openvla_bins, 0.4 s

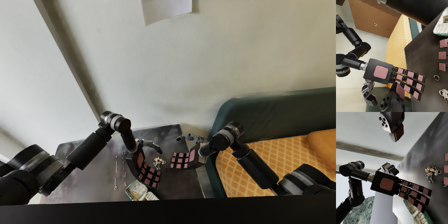R 44 188 828, -31 -44 84, -62 77 18, 117, tips -37 84 168, 71 208 224, 68 235 199, 65 257 170. L -42 261 793, 58 -4 81, -25 -96 13, 117, tips -34 -91 164, 57 -219 212, 51 -241 183, 49 -259 151. Base. Camera 924, 1 -69 -73

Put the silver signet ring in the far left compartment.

130 126 130 128 129 129 255 128 128 128 128 128 128 128 128 128 128 128 128 130 127 130 128 130 129 246 128 128 128 128 128 128 128 128 128 128 128 128 128 128 128
